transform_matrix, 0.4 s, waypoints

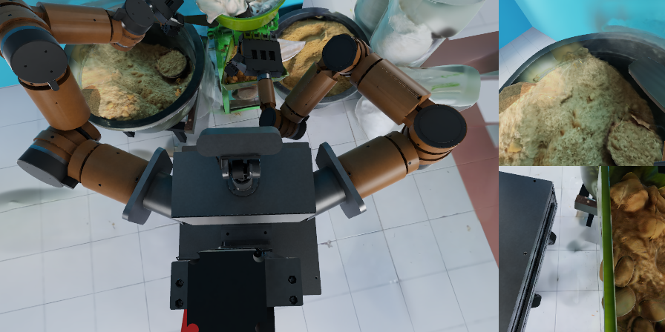R 413 15 635, 6 47 -88, -84 50 21, 27, tips -97 -80 142, -91 -106 143, -67 -122 138, -37 -90 42, -19 -109 34. L 585 282 669, 3 47 -88, 99 11 9, 24, tips -94 79 145, -99 116 142, -61 115 140, -37 91 42, -18 109 36. Camera -221 -20 1591, 25 0 -97, -3 -100 -1
right matrix: -0.538 -0.841 0.059 0.413 -0.728 0.499 0.470 0.015 -0.425 0.210 -0.880 0.635; gripper: 0.027; thumb: -0.097 -0.080 0.142; index: -0.091 -0.106 0.143; middle: -0.067 -0.122 0.138; ring: -0.037 -0.090 0.042; little: -0.019 -0.109 0.034
left matrix: -0.140 0.990 0.029 0.585 0.875 0.110 0.472 0.282 0.464 0.092 -0.881 0.669; gripper: 0.024; thumb: -0.094 0.079 0.145; index: -0.099 0.116 0.142; middle: -0.061 0.115 0.140; ring: -0.037 0.091 0.042; little: -0.018 0.109 0.036

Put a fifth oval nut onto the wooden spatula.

right matrix: -0.525 -0.847 0.084 0.418 -0.728 0.498 0.471 0.018 -0.441 0.186 -0.878 0.629; gripper: 0.026; thumb: -0.097 -0.081 0.142; index: -0.091 -0.107 0.143; ring: -0.037 -0.090 0.043; little: -0.019 -0.109 0.035
left matrix: -0.139 0.990 0.031 0.585 0.875 0.108 0.472 0.282 0.464 0.092 -0.881 0.669; gripper: 0.023; thumb: -0.094 0.078 0.145; index: -0.099 0.116 0.143; middle: -0.060 0.115 0.141; little: -0.018 0.109 0.035
